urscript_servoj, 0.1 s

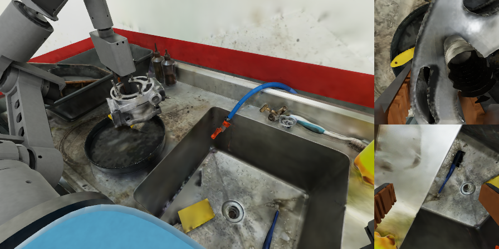R joints 36 71 -95 -60 -97 53, 311 -178 432, 0 0 -100, -44 90 0, 68. L joints -43 30 -88 -110 123 -22, 360 487 495, -1 0 -100, -19 -98 0, 28. Base. Head 35 46. Camera 95 36 788, 56 45 -70, 58 -81 -6
servoj([0.6366, 1.2429, -1.6641, -1.0486, -1.6928, 0.9185]) # right
rq_move(1) # right
servoj([-0.7518, 0.5212, -1.5278, -1.9139, 2.1412, -0.3846]) # left
rq_move(149) # left
set_base([0.000, 0.000, 0.0000])
set_head([0.6194, 0.8011])

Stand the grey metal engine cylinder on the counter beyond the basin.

rq_move(0) # right
servoj([-0.7272, 0.5788, -1.4559, -1.8825, 2.1236, -0.5832]) # left
rq_move(255) # left
set_head([0.6184, 0.7996])
